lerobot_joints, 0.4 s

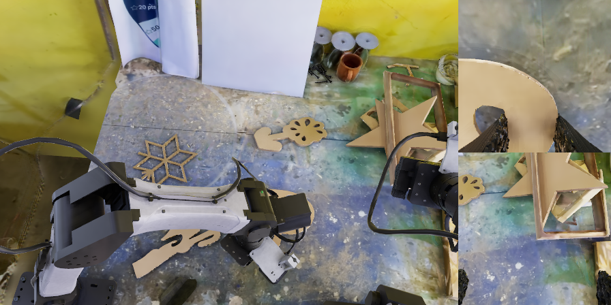R joints -12 48 59 -61 -3 -4, 224 -346 246, 63 -7 -77, -12 -99 0, 93. L joints -71 119 84 -55 0 58, 128 -52 31, 0 -1 -100, -77 64 -1, 34. Camera -79 -32 834, 47 4 -88, 9 -100 0
{"right_j1.pos": -11.5, "right_j2.pos": 47.9, "right_j3.pos": 58.8, "right_j4.pos": -61.5, "right_j5.pos": -3.1, "right_j6.pos": -4.1, "right_grip.pos": 99, "left_j1.pos": -70.8, "left_j2.pos": 118.6, "left_j3.pos": 84.1, "left_j4.pos": -54.8, "left_j5.pos": -0.2, "left_j6.pos": 58.2, "left_grip.pos": 36}

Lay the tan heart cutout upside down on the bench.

{"right_j1.pos": -11.8, "right_j2.pos": 48.0, "right_j3.pos": 58.4, "right_j4.pos": -61.3, "right_j5.pos": -3.6, "right_j6.pos": -4.1, "right_grip.pos": 100, "left_j1.pos": -71.0, "left_j2.pos": 121.5, "left_j3.pos": 85.2, "left_j4.pos": -54.9, "left_j5.pos": -0.5, "left_j6.pos": 58.0, "left_grip.pos": 0}
